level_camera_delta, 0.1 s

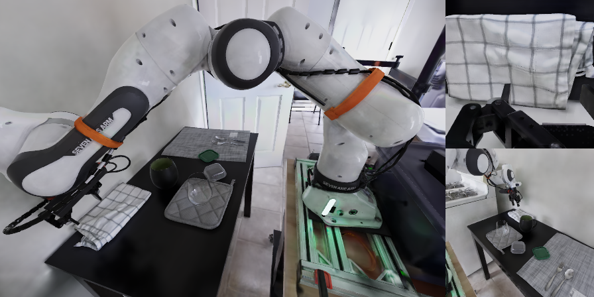R -430 440 362, -2 97 23, -36 21 -91, 79. Camera 533, -2 54 84, 100 4 0

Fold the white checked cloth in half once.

R486502505504499499501
